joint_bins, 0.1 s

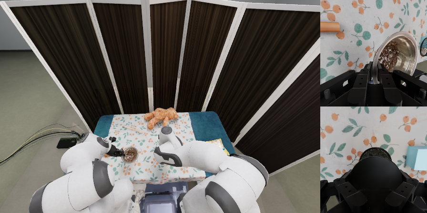R joints 28 -19 4 -162 3 143 -18, 306 -57 163, 0 1 -100, 5 -100 -1, 82. L joints 21 -20 2 -165 -37 125 3, 296 271 156, 1 -54 -84, 3 -84 54, 8. Camera -120 -7 1131, 70 -2 -71, -2 -100 1

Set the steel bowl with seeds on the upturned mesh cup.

130 134 132 132 129 130 133 125 128 128 128 128 128 128 128 0
